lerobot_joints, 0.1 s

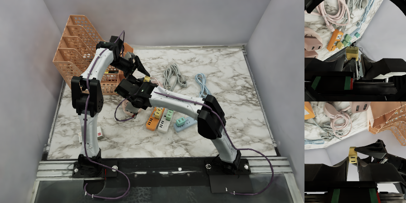R joints 62 124 111 -52 43 -102, 358 69 188, 74 -5 -67, 32 90 29, 26. L joints -12 125 115 -71 54 -35, 382 78 187, -8 -80 -59, 36 -58 73, 57. Camera -180 46 948, 50 -1 -87, -2 -100 0
{"right_j1.pos": 62.4, "right_j2.pos": 123.6, "right_j3.pos": 110.7, "right_j4.pos": -52.1, "right_j5.pos": 43.4, "right_j6.pos": -101.8, "right_grip.pos": 31, "left_j1.pos": -12.1, "left_j2.pos": 125.4, "left_j3.pos": 115.0, "left_j4.pos": -70.7, "left_j5.pos": 54.0, "left_j6.pos": -35.4, "left_grip.pos": 66}

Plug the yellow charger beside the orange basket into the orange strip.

{"right_j1.pos": 57.3, "right_j2.pos": 124.6, "right_j3.pos": 115.7, "right_j4.pos": -64.3, "right_j5.pos": 28.8, "right_j6.pos": -104.2, "right_grip.pos": 0, "left_j1.pos": -7.7, "left_j2.pos": 129.8, "left_j3.pos": 126.3, "left_j4.pos": -81.1, "left_j5.pos": 54.8, "left_j6.pos": -28.1, "left_grip.pos": 67}
